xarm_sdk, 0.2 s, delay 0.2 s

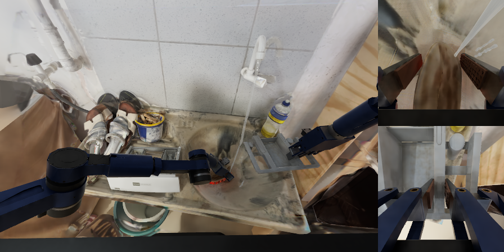R 346 -370 144, 27 3 -96, 9 -100 0, 16. L 442 -194 -118, 29 -49 -82, -87 -50 -1, 65. Base. Camera 21 -2 619, 71 -1 -71, -1 -100 0
right.set_servo_cartesian([345.8, -369.8, 144.4, -179.8, -15.9, 5.3])
right.set_gripper_position(182)
left.set_servo_cartesian([442.1, -193.8, -118.2, -179.6, -34.5, -60.2])
left.set_gripper_position(735)
base.move(0.0, 0.0, 0.0)

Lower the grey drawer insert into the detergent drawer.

right.set_servo_cartesian([345.8, -369.9, 144.4, -179.9, -15.8, 5.3])
right.set_gripper_position(5)
left.set_servo_cartesian([439.4, -194.5, -119.6, -180.3, -34.4, -59.2])
left.set_gripper_position(850)
